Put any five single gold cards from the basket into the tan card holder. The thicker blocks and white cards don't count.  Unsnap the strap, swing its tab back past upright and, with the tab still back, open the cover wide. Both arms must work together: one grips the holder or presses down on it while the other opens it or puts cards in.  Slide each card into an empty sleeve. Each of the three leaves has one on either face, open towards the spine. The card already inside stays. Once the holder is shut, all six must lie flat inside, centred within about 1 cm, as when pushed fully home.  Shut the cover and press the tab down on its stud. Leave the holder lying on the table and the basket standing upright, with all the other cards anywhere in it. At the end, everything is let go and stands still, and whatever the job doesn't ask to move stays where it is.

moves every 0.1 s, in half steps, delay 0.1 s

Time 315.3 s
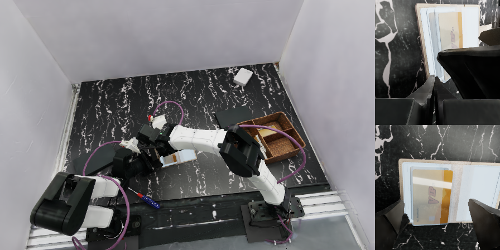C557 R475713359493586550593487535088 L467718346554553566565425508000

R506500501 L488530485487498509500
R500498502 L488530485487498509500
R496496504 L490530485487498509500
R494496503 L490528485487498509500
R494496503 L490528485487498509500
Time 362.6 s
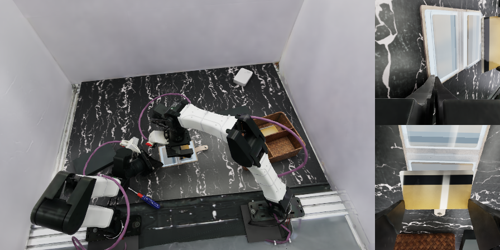C557 R492708358492599494476504597085 L467718347553553566566425507000

R491500505508500499500 L490526485487498507500
R496500504 L490526485487500507500
L490526483487498507500
L490526483487498507500
L490526483487498507500
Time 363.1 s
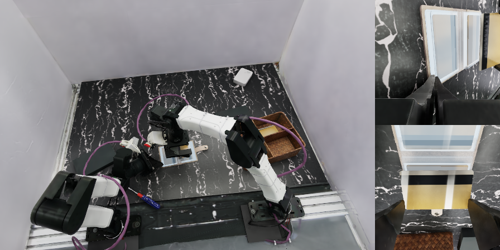C557 R491708359492600498476500597085 L467718347553553566566425507000

L490526485487498507500
L490526483487500507500
R498506500 L490526485487498507500
R494510497 L490526483487500507500
R490516497 L490526485487498507500
R486520496 L490526483489500507500
R487520494 L490526483487500507500
R485518494 L490526483487500507500
R487510494 L490526483487498507500
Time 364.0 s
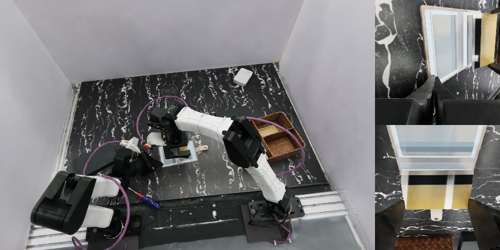C557 R490711359493600498477501597085 L467718347553553566566425507000

R484510496 L490526483487498507500
R484510496 L490526483487498507500
R486510496 L490526485487500507500
R490508497 L490526483487498507500
R494502497 L490526483487498507500
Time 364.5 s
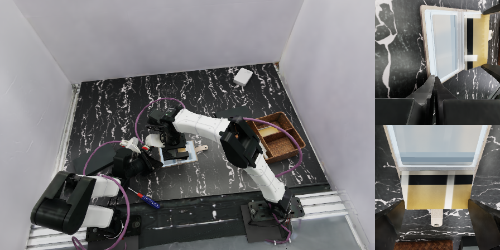C557 R488713358493600498476501597085 L467718347553553566566425507000

R494500499 L490526483487500507500
R496500500 L490526483487498507500
R496500500 L490526483487498507500
L490526483487500507500
L490526483487498507500
L490526483487500507500
L490526483487498507500
L490526483487500507500
L490526483487498507500
L490526483487498507500
L490526483487500507500
R498504498 L490526483487498507500
R496506498 L490526483487500507500
R496508498498502500500 L490526483487500507500
R494510497 L490526483487500507500
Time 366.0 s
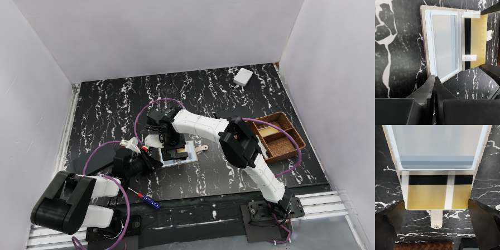C557 R487714358492600498476500597085 L467718347553553566566425507000

R494510497 L490526483487500507500
R494510497500502502500 L490526483487500507500
R494506497 L490526483487500507500
R496506498 L490526483487500507500
R500506496 L490526483487500507500
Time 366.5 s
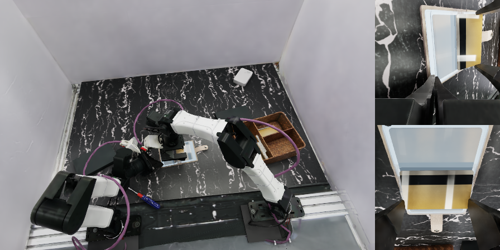C557 R486715358492600498478500597085 L467718347553553566566425507000

R502506496 L490526483487500507500
R505506494 L490526483487498507500
R505506494 L490526483487498507500
R505504494 L490526483487498507500
R507504495 L490526483487500507500
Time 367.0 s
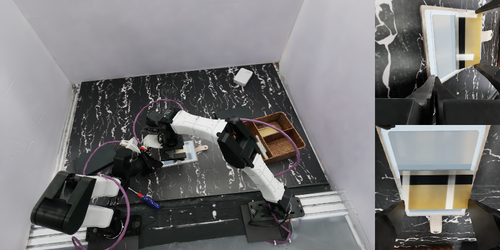C557 R485715358491600499478499597085 L467718347553553566566425507000

R507504495 L490526483487500507500
R507504495 L490526483487500507500
L490526483487500507500
L490526483487500507500
L490526483487498507500
